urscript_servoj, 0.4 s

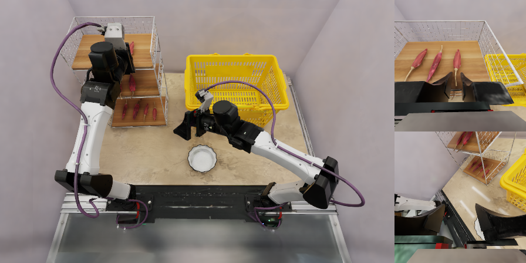R joints 52 76 68 -10 -10 28, 227 62 292, 43 84 -32, 68 -54 -49, 86. L joints -8 82 101 -30 -9 -2, 428 267 433, 98 2 -20, 2 -100 1, 22. Camera -162 17 957, 48 -1 -88, 0 -100 1
servoj([0.9141, 1.3311, 1.1880, -0.1720, -0.1734, 0.4814]) # right
rq_move(0) # right
servoj([-0.1479, 1.4250, 1.7682, -0.5304, -0.1613, -0.0366]) # left
rq_move(190) # left

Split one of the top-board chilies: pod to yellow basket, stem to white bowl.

servoj([-0.1461, 1.4272, 1.7753, -0.5442, -0.1606, -0.0410]) # left
rq_move(249) # left
